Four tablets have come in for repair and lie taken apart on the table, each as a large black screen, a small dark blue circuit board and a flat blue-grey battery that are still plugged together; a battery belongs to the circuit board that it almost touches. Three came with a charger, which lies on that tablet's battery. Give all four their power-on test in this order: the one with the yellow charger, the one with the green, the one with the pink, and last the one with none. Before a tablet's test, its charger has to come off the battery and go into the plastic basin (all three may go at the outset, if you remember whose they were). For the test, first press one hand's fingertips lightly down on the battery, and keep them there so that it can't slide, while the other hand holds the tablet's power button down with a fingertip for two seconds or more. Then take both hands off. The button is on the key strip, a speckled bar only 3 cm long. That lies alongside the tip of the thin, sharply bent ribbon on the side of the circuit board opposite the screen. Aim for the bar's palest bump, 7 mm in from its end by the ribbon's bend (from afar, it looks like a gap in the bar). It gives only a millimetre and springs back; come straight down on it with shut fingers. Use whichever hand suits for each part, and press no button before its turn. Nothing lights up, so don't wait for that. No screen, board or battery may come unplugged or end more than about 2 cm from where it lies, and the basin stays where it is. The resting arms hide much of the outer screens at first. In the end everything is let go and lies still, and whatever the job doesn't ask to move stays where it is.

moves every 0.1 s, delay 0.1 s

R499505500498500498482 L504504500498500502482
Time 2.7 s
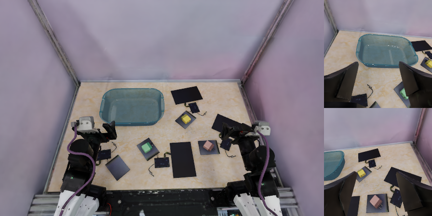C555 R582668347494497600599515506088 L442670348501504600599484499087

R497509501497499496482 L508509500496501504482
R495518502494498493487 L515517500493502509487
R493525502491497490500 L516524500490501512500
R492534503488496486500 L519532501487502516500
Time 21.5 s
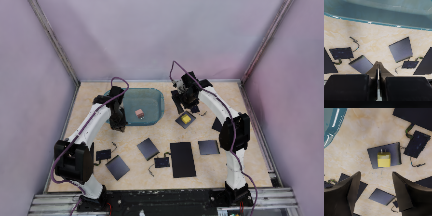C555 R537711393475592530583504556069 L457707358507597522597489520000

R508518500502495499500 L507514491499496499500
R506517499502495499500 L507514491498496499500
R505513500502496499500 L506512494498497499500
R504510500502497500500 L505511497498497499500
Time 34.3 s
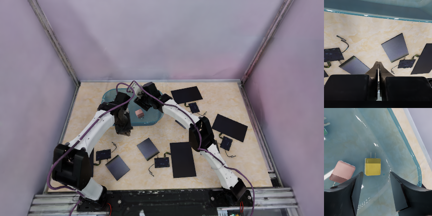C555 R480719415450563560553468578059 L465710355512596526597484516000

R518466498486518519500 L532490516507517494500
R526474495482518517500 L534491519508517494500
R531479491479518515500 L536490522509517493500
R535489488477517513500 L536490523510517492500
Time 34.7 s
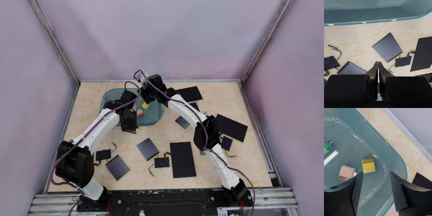C555 R485707417450559564570485569059 L473708358519594527598480500000

R537497486476517511500 L536491522510517492500
R537504485475517510460 L537491522510517493500
R537510483474517509460 L538490523510518493500
R537518482473518507460 L539490523510518493500
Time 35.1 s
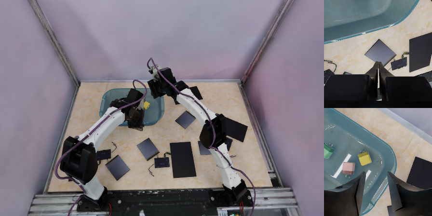C555 R497701417454563562582504557035 L482708362527592530596477484000

R536522481472518506479 L539491523510518492500
R536524481472518506485 L539491523511518493500
R536522481473518506500 L540491522511518493500
R535519483475519506500 L541491523511518493500
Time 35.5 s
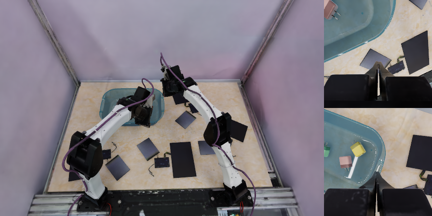C555 R509704415461574555590520538000 L491708366534589531592476469000

R534517483476520506500 L541490523511519493500
R534516483477521505500 L541490523511519493500
R533515483477521505500 L541491523511519493500
R534515482477521505500 L542491522510519494500
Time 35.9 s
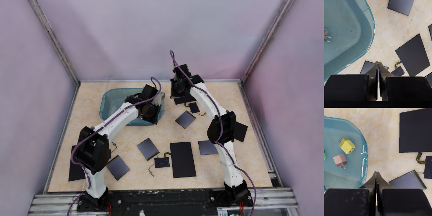C555 R520708414467581548594529515000 L501708371542585531585476453000

R535515483477522504500 L543491522510519494500
R535515484478522504500 L543491521510519494500
R534516484479523503500 L542492519510519495500
R533520483478523503500 L541493519510519495500
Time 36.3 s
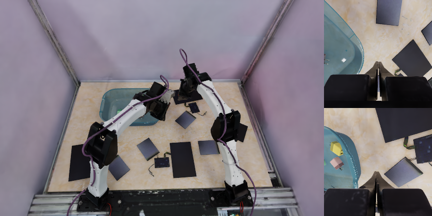C555 R532710412474587541594533489000 L511709377548582530576478439000

R533523482477523502500 L542494520510519495500
R534524482478524501500 L541498518509520496500
R535526483478524501500 L540500516508520497500
R535530483478525500500 L538504514507520498500
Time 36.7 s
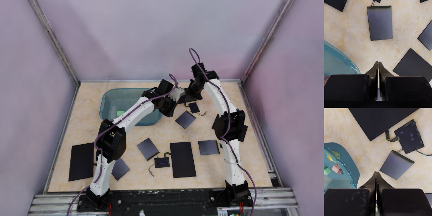C555 R542711411479592534587533464000 L522709383554579529565483426000

R535532482476525499500 L537507512506520498500
R535534481476525499500 L534512510506520499500
R536536481476525498500 L532515509506520499500
R538539479477526497500 L528520506505520499500
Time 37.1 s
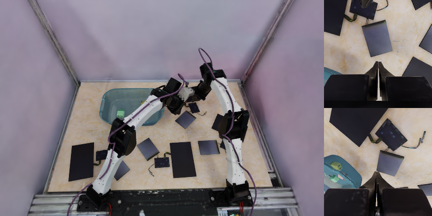C555 R553712410484595528576530442000 L533712389559577526552489415000

R539539479477527496500 L526523504505520499500
R537540480478526496500 L520523502505519499500
R533539479478524495500 L516520500504517499500
R527540479478520496500 L512514498503514498500
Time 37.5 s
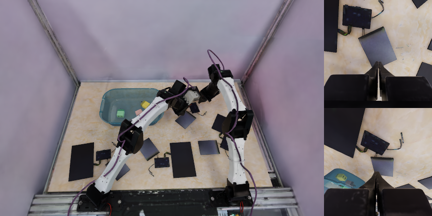C555 R564715409490597521559523423000 L539721392561577520539494408000

R522541478479517496500 L510507499503512497500
R518537480481514496500 L509504498503510496500
R516530482484512496500 L509504499503509496500
R515529482484510496500 L509506499502508496500
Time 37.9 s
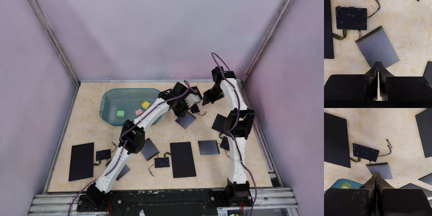C555 R570719408494599514546516413000 L540725392561577517531496405000

R512529483485508496500 L508502499502507496500
R511530483485508496500 L509501500502507495500
R511530483486508496500 L508504499502506496500
R511529484486508497500 L508505499502506496500
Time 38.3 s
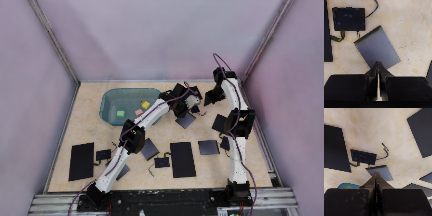C555 R572721408496599512540512409000 L540727392562577516528498404000

R511529483486507497500 L508503500501506496500
R509529483486505497500 L508496501502505495500
R507529482486503497500 L509492501502505495500
R504529482486502497500 L509493501501504495500
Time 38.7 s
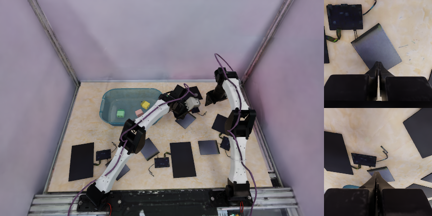C555 R574721408497599511535512407000 L540730391562577515526498403000

R504528482487502498500 L508493500501504495500
R504527483487502498500 L508493500501504495500
R504526483487501498500 L507495500501503496500
R503525483488501498500 L505496501501502497500
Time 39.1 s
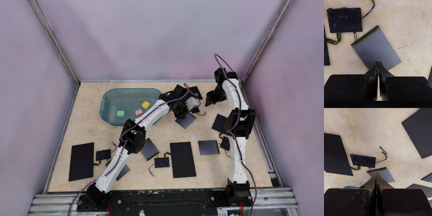C555 R574723407497600509534510407000 L541729391563576514523498403000

R503518487491501498500 L503497502
R502505493496501499500 L502498502
R501498496 L501499502
R500498498
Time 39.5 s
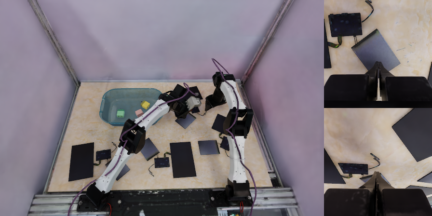C555 R575729404499600500534500406000 L542728391566574513522498402000

R500498499 L499503500
R500498500 L498504500
R500498500 L498502500
R500497501 L498502500
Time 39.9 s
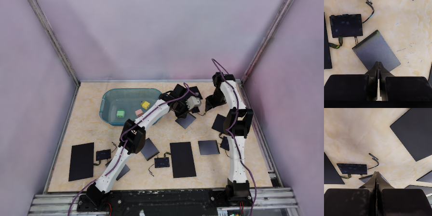C555 R575729403499600499534499406000 L543728391566574513522498402000

R500497501
R499497501
R499497501
R499497501
R499496502
R499496502
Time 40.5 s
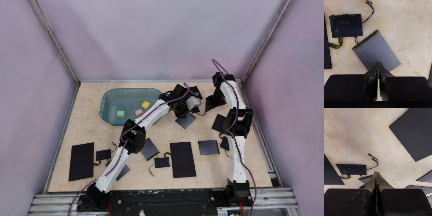C555 R575729403500600499533499406000 L543728391566574513522498402000

R499496502
R500496502
R499496502
R500496502
R500496502
R500496502
R500496502
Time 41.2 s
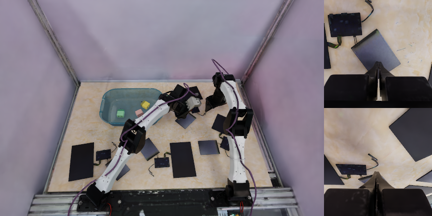C555 R575729403500600499533499406000 L542729391565574513522498402000

R500497502
R500497502
R500497501
R500498501
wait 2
